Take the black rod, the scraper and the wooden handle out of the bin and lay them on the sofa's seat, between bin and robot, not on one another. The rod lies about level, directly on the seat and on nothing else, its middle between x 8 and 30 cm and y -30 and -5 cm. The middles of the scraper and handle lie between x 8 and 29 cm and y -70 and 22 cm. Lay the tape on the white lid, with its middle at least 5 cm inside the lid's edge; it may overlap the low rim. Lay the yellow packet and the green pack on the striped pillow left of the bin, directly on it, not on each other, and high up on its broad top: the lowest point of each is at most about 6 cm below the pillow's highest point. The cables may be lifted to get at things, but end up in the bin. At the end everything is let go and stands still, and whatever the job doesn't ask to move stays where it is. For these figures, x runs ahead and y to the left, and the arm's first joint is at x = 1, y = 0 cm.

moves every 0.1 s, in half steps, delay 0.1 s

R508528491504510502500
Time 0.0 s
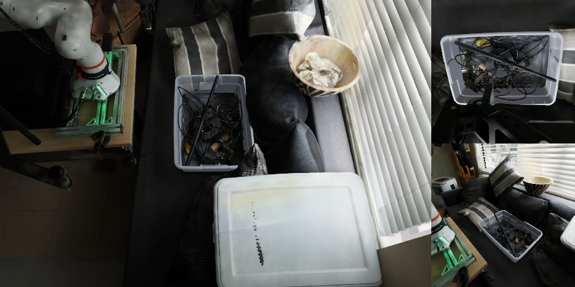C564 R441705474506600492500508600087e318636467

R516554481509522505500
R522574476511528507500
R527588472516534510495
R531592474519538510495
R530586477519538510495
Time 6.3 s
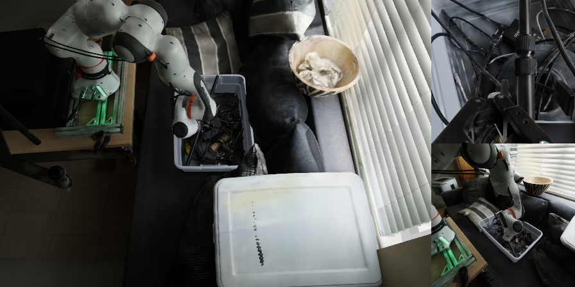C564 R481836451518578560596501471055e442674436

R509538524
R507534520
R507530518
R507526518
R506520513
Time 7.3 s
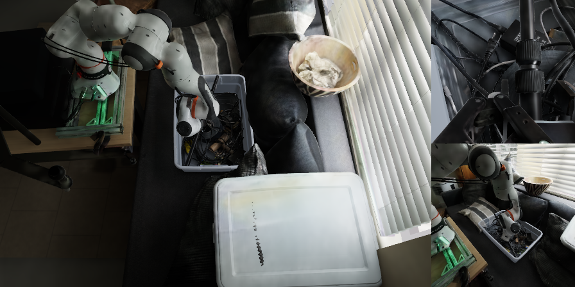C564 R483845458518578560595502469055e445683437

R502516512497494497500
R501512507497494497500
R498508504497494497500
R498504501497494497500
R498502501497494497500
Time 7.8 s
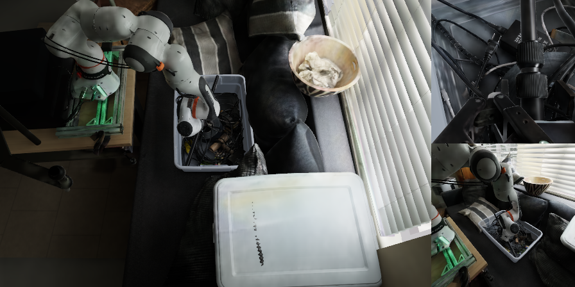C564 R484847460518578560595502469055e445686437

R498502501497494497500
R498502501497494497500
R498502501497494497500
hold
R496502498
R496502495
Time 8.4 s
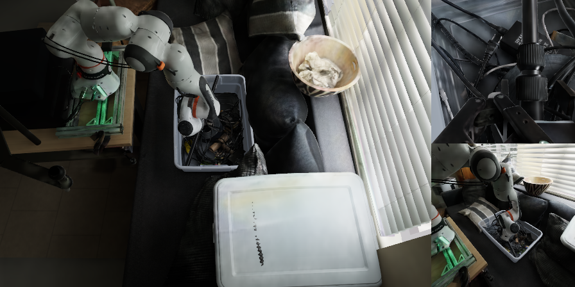C564 R484847460518578560596501471055e445686438

R496500495
R497500497500500500460
R499500498500502500460
R500498500500502500460
R498498501500500500462
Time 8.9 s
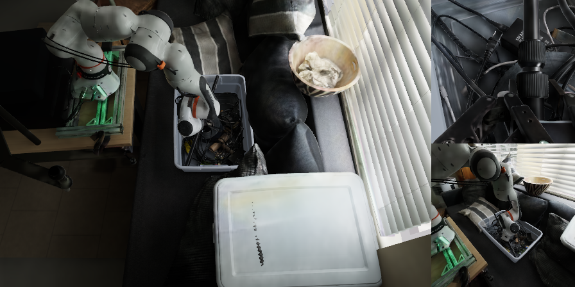C564 R484848460517578560596500472036e446686438

R498498501500500500467
R498498501500500500467
R498498501500500500467
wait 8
R498470501
R498442501
R498398501
R500354503
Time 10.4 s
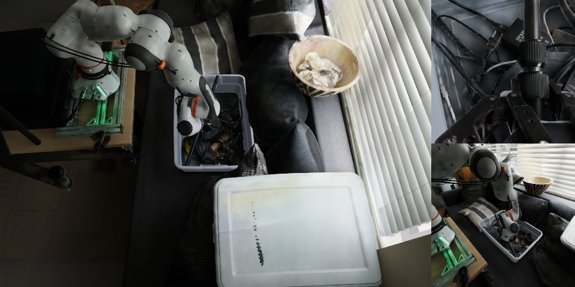C564 R483847460517579559596500472033e445684439

R501320502
R497346503
R491340505
R465360480504496507490
R442372452502492512490
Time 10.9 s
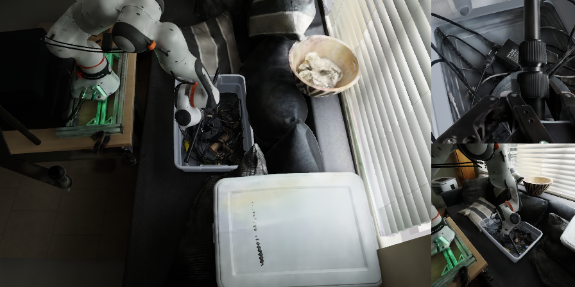C564 R485826459519579558596497472033e440666441

R430404429500492513490
R427432420500492513490
R430456423502492512490
R451470447503496510490
R453476448503496510490
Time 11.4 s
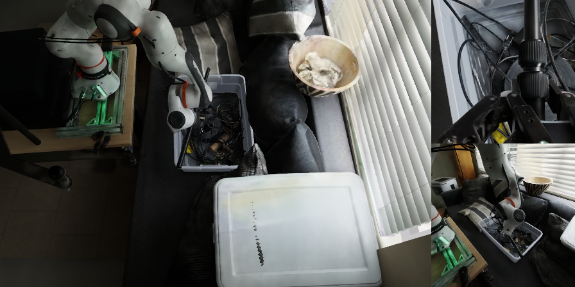C564 R474815445512581557597501478033e434655441

R452476443503494510490
R446476433502492512490
R459476445502496509490
R460478440502496509490
R457478437502494509490
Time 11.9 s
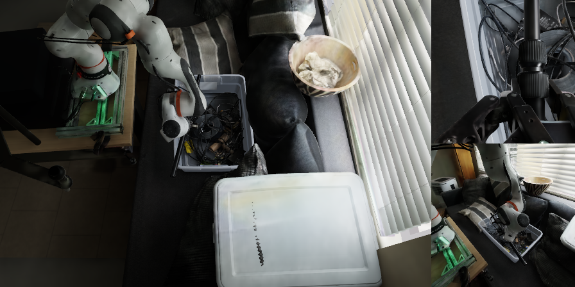C564 R465816435506583556598505482033e432655438

R450480425502492509490
R464480439502494509490
R465482433502494509490
R464486429502494509490
R456488420502492509490
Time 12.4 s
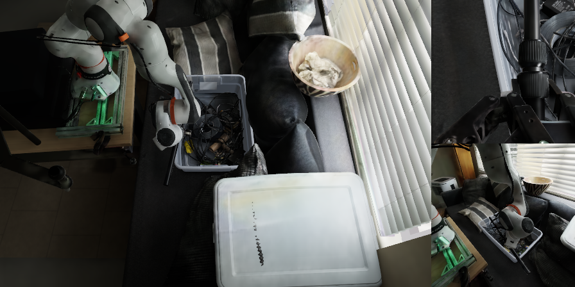C564 R457815424501584555599508486033e430655434

R465490433501494507490
R461494428501492507490
R455496425502490509490
R449498418501488510490
R461498431501490507490
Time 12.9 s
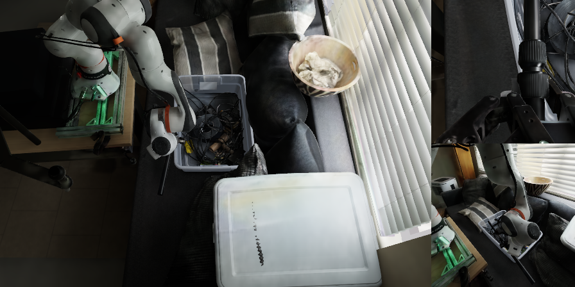C564 R450814414497584554599511489033e429655431

R458498425501490507490
R454496424502490509490
R446496414501488510490
R458494428502490509490
R454498424502490509490
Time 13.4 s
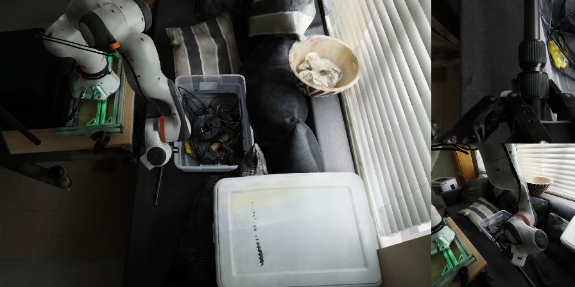C564 R441815401491585552599514494033e428658427

R450498422501490510490
R442500413501488510490
R452498428501490510490
R452522443502490509490
R453546456502490509490
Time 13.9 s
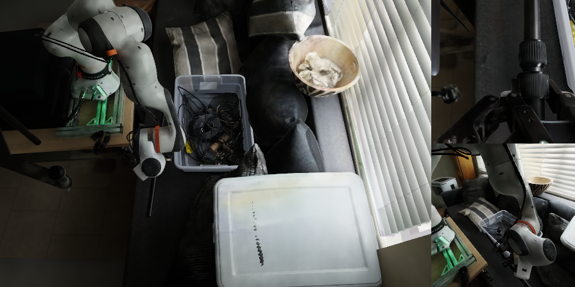C564 R433816390486586550598517498033e428662423

R450560466501490510490
R457576484499492508490
R470584499501494507490
R484588516501496504490
R495564512
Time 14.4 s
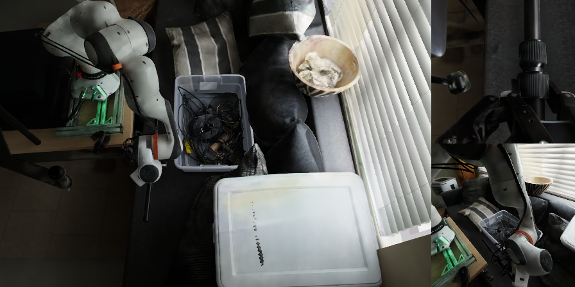C564 R425828389481585549598521501033e430671419

R500564516
R500566516
R501576520
R500560513
R500566516
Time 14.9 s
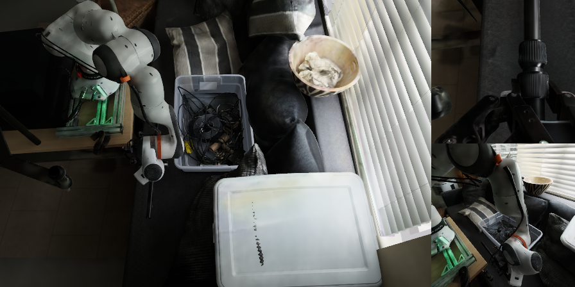C564 R424841395480585549598522502033e432680417

R500572518
R502576521
R503564516
R502560514
R502550509
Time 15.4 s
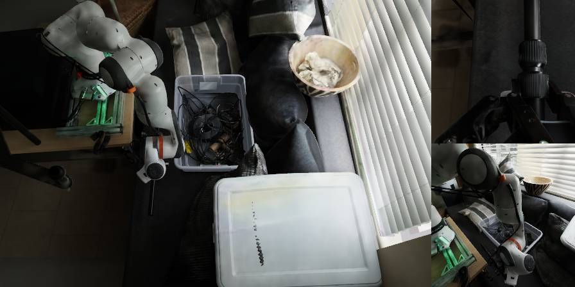C564 R423852401479585549597522503033e433689416

R505544506
R505538506
R505532503
R507526502
R506522500
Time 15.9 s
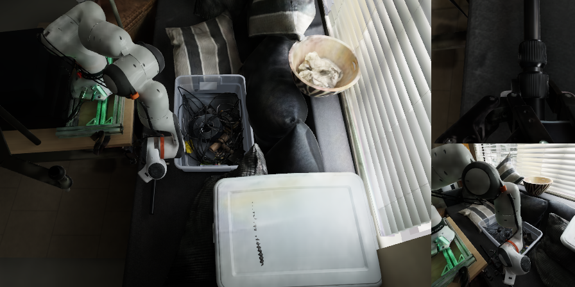C564 R422860404479585549597522503033e434696416

R507520499
R506520500
R506522500
R506516498
R506512498
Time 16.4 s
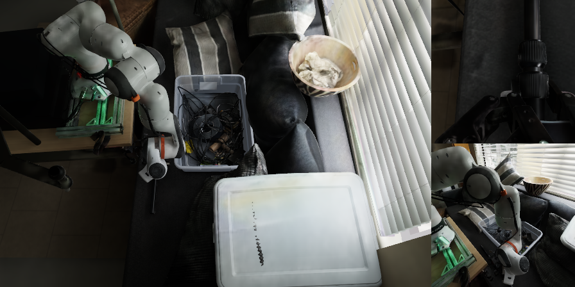C564 R422864406479585549597522503033e434699416

R506506495
R508504494
R508502494
R508502494
R508502494
R508502494
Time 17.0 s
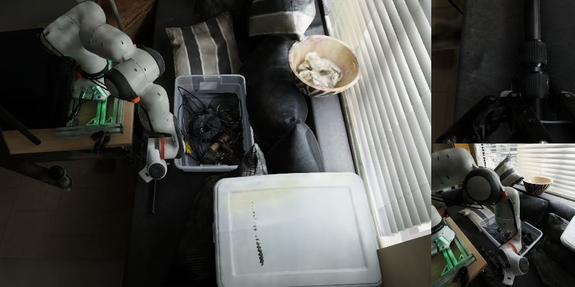C564 R422865406479585549597522503033e433700415

R508502494
R508502494
R508502494
R506502495
hold
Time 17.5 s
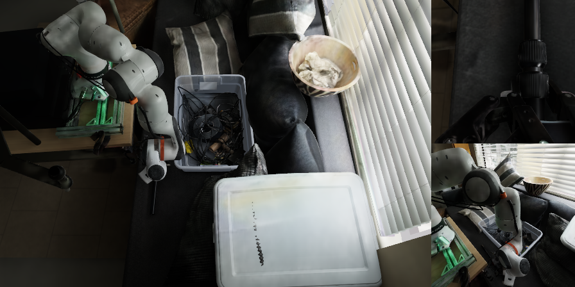C564 R424865404482585550598520501033e432700414

R486500509
R485500510
R485500510
R485500510501498504515
R485500510501498504515
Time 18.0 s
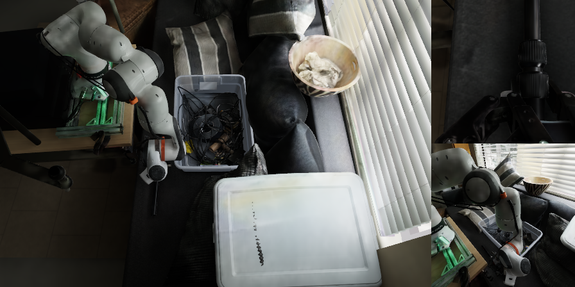C564 R425865404482585549598520501033e432700414

R485500510501498504515
R489500509500500503510
R500500506
R500500506
R500500506
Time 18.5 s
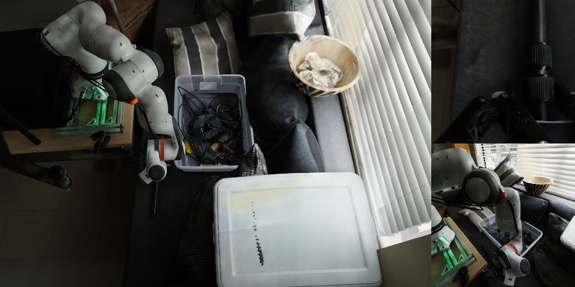C564 R423865405481585550598521502048e432700414

R500500506
R500500506
R500500506
R500500506
R498500504
R498500504
R498500504
R498500504
R500500506
R500500506
R498500504
R498500504
R500500506
R498500504
R498500504
R498500504
R500500506
R500456482
R501414460
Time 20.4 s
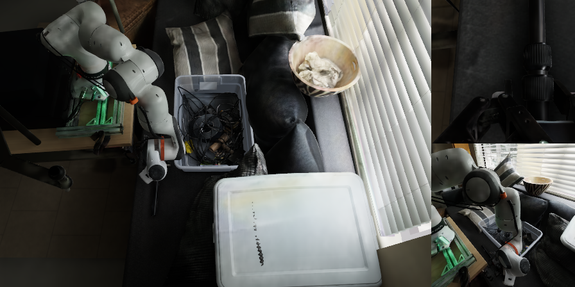C564 R423865405481585549598521502048e432699414

R501372439
R507338421
R511360436
R516354442
R519354448
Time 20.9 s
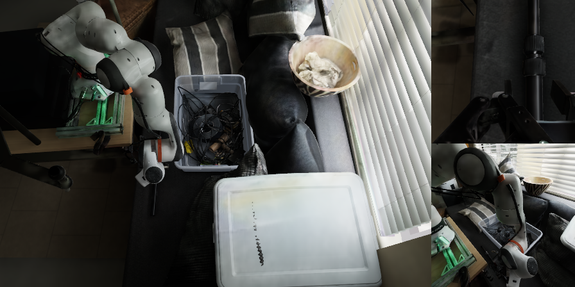C564 R423849395480585549598522502048e431687415

R531356459498488494500
R547356469495474488500
R566362489493462482500
R577370508492454478500
R579384525492450475500
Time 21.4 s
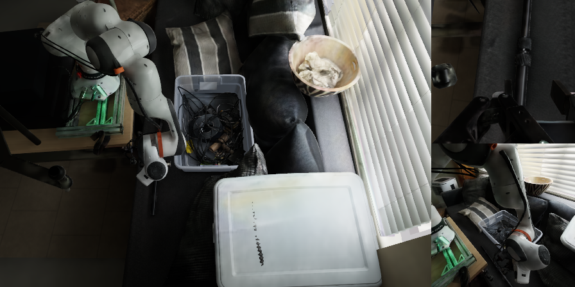C564 R430829390478587545598518512048e430670420

R575400533488448473500
R567422546488448473500
R560440556490448472500
R543454545493460480500
R538468549493464480500
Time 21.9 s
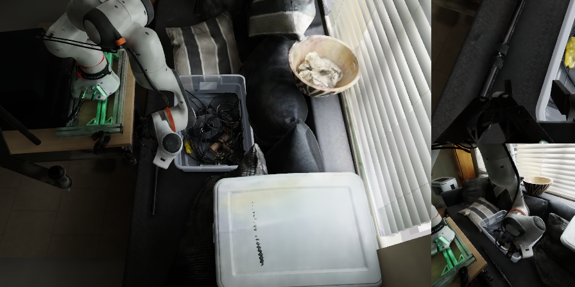C564 R444817399478592532591508540048e430656432

R538476552493464480500
R538480549495466478500
R542480559495464478505
R547480562493462477505
R545478556493464480505
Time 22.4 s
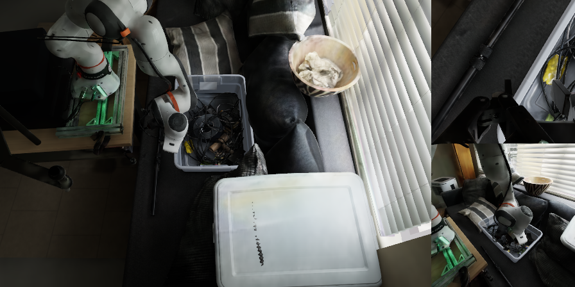C564 R449817412480595524581502558050e431652438

R549478561493464480500
R550478563495464478500
R548480557495466478500
R549480558495466478500
R549480561493464477500
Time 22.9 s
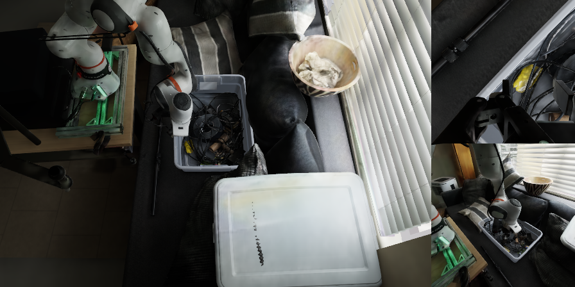C564 R456819426485597516566498575053e432651444

R548480554493468480500
R550480560493466480500
R553482563493464480500
R550484557495466481500
R550486560495466481506
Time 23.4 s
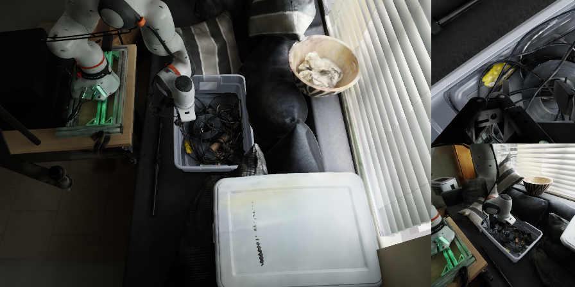C564 R463819441492599510549495587053e434651450

R553492560492464481506
R549494553493466482505
R552506556492462481500
R556516557492458481500
R548518541491466484500
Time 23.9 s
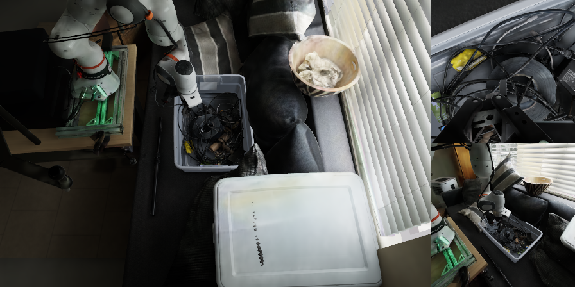C564 R469819453500600505531495595059e436651456

R548538533490464482500
R554554527490458479500
R560576515492456478500
R561588504493458480500
R558590491493464482500
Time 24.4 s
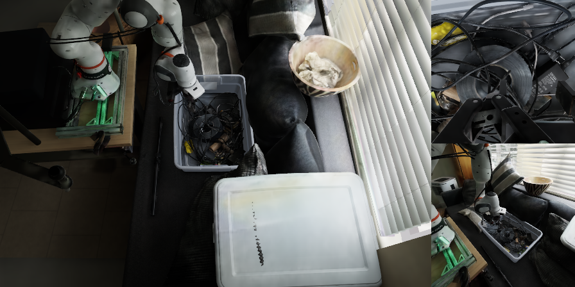C564 R474826464511599501504498600059e442661460

R555580485493470485500
R552566477493476485500
R549552474494480487500
R546540471494484490500
R544532471495486491500
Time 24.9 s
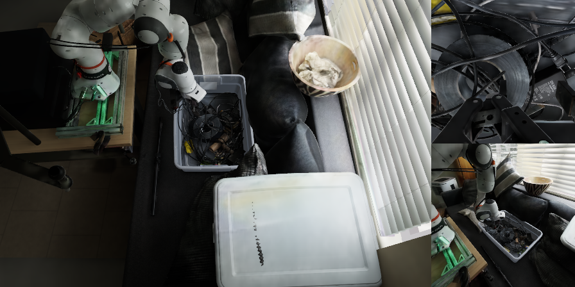C564 R477838466517598501488501599059e448676459

R541526471495488491500
R539524472495488491500
R536524472495490491500
R536524472495490491500
R535520470495492494500
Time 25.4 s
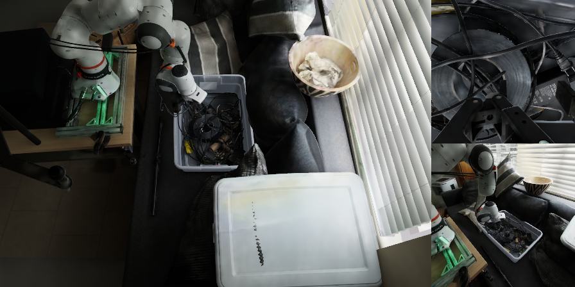C564 R478842467520598501482503598059e450681459

R532514470495492494500
R532508470496494495500
R532504470496496495500
R531502471496496495500
R531502471496496495500
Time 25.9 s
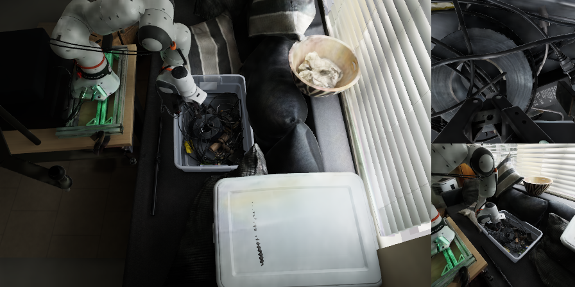C564 R479844466521598501480503598059e450683459

R526504475
R516504484
R506506492
hold
R497502503
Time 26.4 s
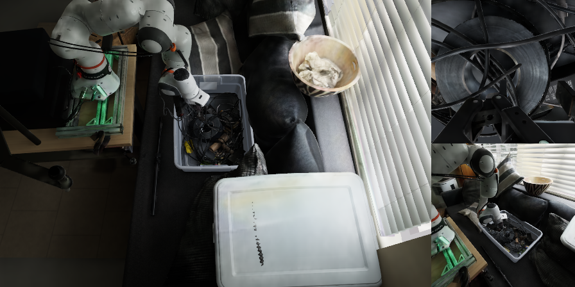C564 R483845462523597499479506598059e450684458

R497498505
R500496506
R500496506
R500496506
R500496506
R500496506
R500496503
R500496503
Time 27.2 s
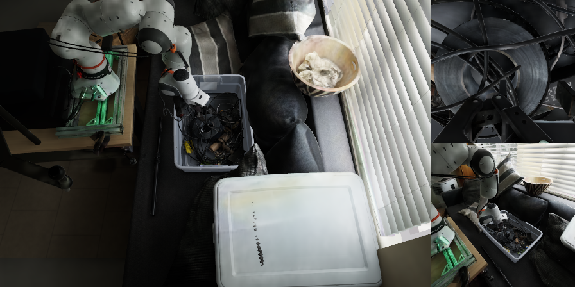C564 R483845463523597500478505597059e450685458

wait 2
R506516508
R512536514
R513538512
R516550510
R512556505
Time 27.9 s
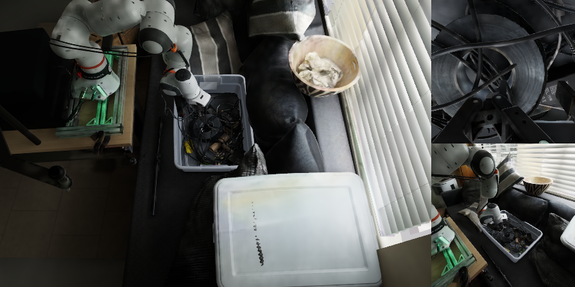C564 R483846464522597501477505597059e451685458

R510558499
R507548496
R508544494
R508538494
R508536494
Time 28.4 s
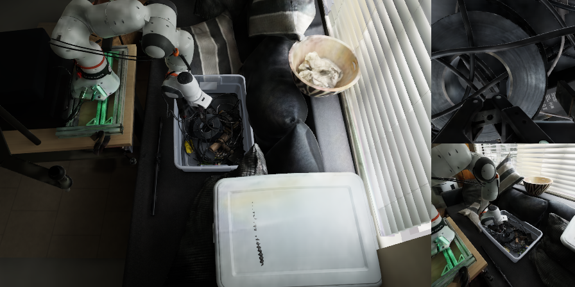C564 R485853466522597501477504597059e451692459

R508538494
R505538493
R505540493
R504536492
R502528490
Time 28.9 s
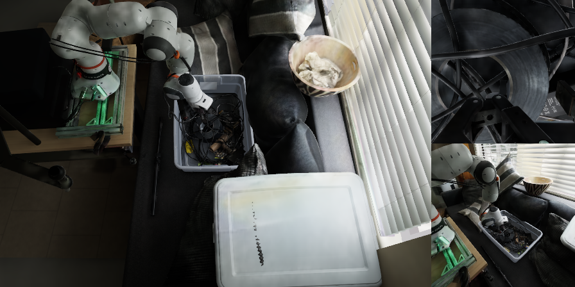C564 R486856466522597501478504597059e452695459

R501522489
R501518489
R501516489
R501516489
R499514490
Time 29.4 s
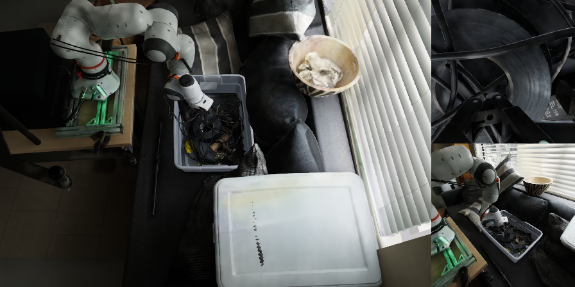C564 R486858466522597501478504597059e452697459

R500510494
R500506497
hold
hold
R502496499
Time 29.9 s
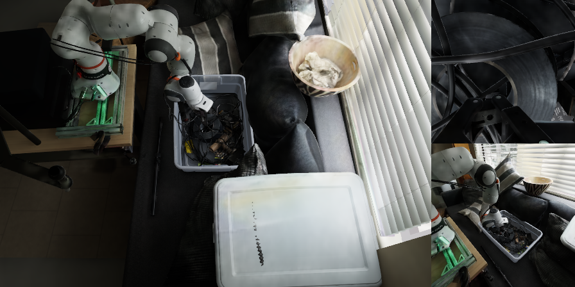C564 R486860465522597500478505597059e452699461

R500496500
hold
hold
hold
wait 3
R497498500500502500460
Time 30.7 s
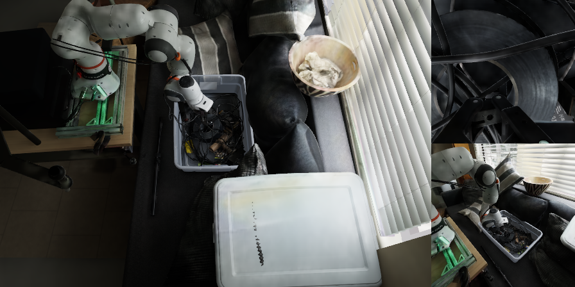C564 R487860465523597500479505598059e452699461

R497498500500502500460
R497498500500500500460
R496498501501500502464
R496498501501500502464
R496498501501500502464
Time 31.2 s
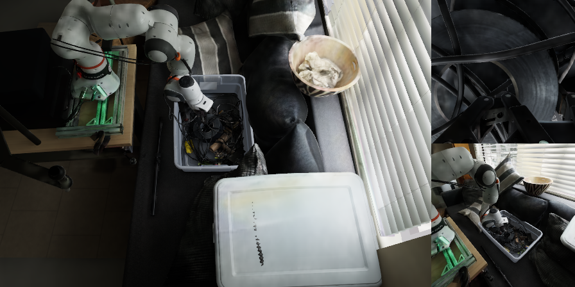C564 R487860465523597500479505598043e452699461

R496498501
R496498501
R496498501
R496498501
hold
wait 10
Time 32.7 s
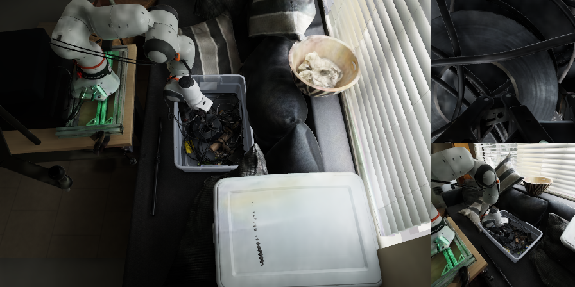C564 R486860465523597500480505598042e452699460

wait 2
R504498499
R504498499
R503472513
R502444527
R502420556
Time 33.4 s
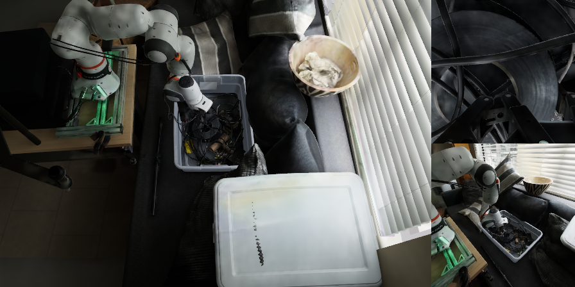C564 R485859465522598500479504598042e452697461

R506400579
R505390605
R503390625495502497490
R503372615495504497490
R503356594496506495490
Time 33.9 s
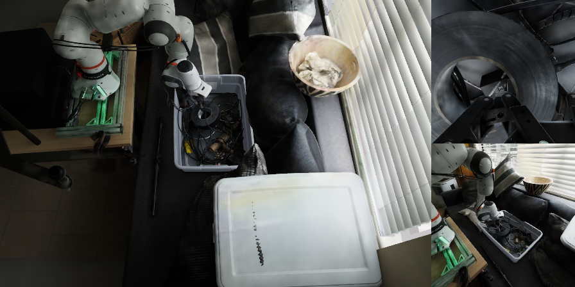C564 R484846481521598502477503597042e450684470

R509338539496506495490
R514324488496506495490
R516364466497508497490
R517364439497508497490
R519364429499508496490
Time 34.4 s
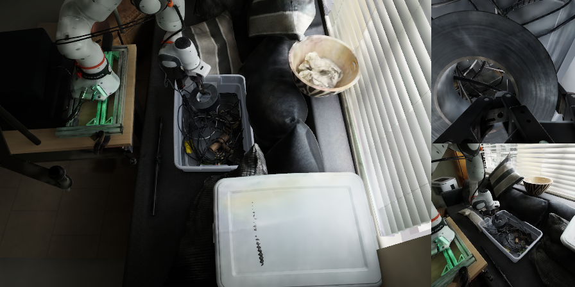C564 R483822489521598501476504597042e442661480

R522360414497500497490
R527354402496492498490
R529384426496492495490
R533388418496488495490
R536394409496486495490
